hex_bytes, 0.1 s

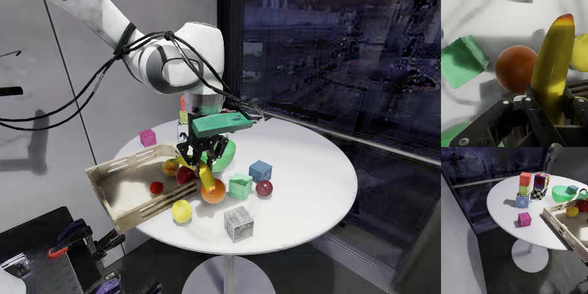R -49 349 507, -4 100 -3, -88 -5 -48, 32. Camera 459, 0 48 88, 100 1 0

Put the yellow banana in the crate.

78687480C80C80788BFFF
